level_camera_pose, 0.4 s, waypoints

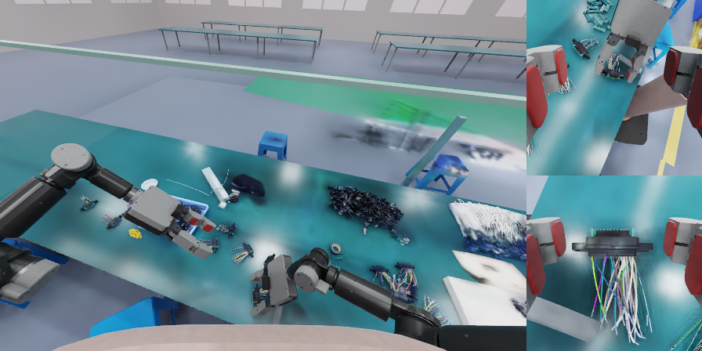R -17 923 192, -48 87 -5, -4 3 100, 106. L -176 612 291, 72 68 -16, 13 -35 -93, 106. Base. Camera 953, 2 70 71, 100 -2 0
R496731298452587495496503600106 L456653323572568484513465407106 B500500500

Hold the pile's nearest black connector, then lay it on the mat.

R496730298451587495496503600106
